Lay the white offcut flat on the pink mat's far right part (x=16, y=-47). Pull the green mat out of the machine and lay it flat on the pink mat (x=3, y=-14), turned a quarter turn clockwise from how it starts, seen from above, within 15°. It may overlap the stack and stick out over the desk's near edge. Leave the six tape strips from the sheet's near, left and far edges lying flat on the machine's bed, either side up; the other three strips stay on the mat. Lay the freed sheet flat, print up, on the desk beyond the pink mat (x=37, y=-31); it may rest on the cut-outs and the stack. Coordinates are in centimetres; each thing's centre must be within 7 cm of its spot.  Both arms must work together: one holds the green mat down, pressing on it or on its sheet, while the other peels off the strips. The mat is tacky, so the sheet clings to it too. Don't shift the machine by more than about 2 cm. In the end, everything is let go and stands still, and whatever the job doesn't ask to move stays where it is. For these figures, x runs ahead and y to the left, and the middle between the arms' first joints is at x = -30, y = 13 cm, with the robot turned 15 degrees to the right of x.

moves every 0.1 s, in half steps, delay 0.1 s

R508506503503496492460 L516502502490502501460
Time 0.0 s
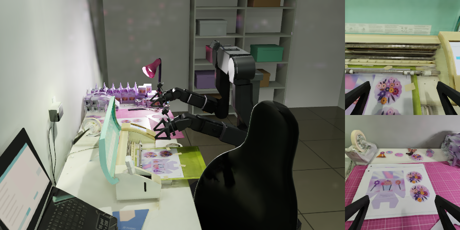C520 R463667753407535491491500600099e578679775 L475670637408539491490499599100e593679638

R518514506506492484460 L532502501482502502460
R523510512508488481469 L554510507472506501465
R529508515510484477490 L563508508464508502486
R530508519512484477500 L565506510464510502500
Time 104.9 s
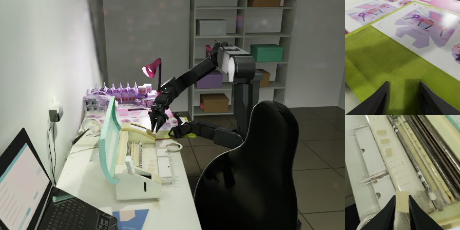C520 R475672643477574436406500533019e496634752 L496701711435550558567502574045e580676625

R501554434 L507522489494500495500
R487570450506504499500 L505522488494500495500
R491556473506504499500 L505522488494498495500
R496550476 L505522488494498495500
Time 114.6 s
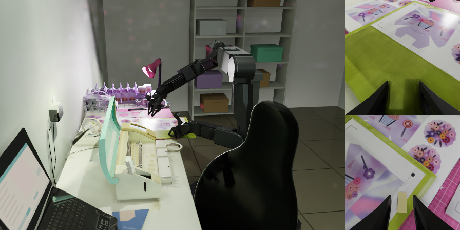C520 R460695772456579457427497569033e537620832 L496701711435550558567502574045e580676625

L505522486494498495500
L505522488494500495500
L507522489494500495500
L505522488494498495500
L505522488494498495500
L507522489494500495500
L507522489494500495500
L505522488494500495500
L505522488494498495500
L505522488494498495500
L507522489494500495500
R504510504 L507522491494500495500
R507518509 L505522488494500495500
R509522513 L505522488494500495500
R507520511 L505522488494498495500
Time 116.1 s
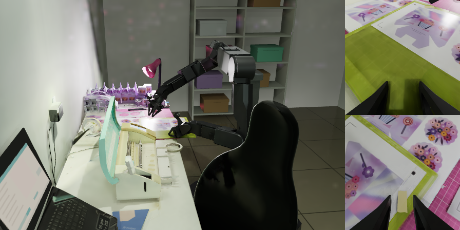C520 R461698773456579457427497569033e538621832 L496701711435550558567502574045e580676625

R503516506 L505522486494498495500
R502512502 L507522489494500495500
R502514500 L507522489494500495500
R500514500 L505522488494498495500
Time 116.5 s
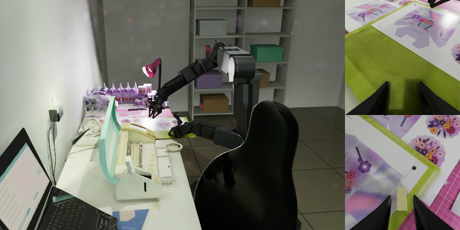C520 R462700774456579457427497569033e538622832 L496701711435550558567502574045e580676625

R502514500 L505522488494498495500
R502510500 L507522489494500495500
R504510502 L505522488494500495500
R504508502 L505522488494500495500
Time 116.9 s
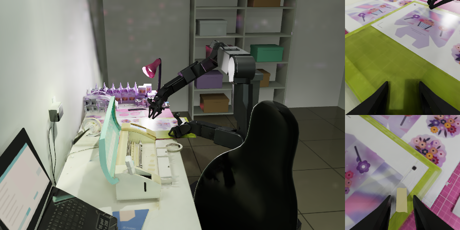C520 R461701774456579457427497569033e538622832 L496701711435550558567502574045e580676625

R504508500 L505522488494498495500
R504508500 L505522488494498495500
R504508500 L507522489494500495500
R504508500 L507522489494500495500
R504508500 L505522488494500495500
R502506500 L505522488494500495500
R502506500 L505522488494498495500
R502506500 L505522486494498495500
R502506500 L507522489494500495500
R502506500 L507522489494500495500
R502506500 L505522488494500495500
R502506500500502498495 L505522488494498495500
R502506500500502498495 L505522488494498495500
R504506500500500498492 L507522489494500495500
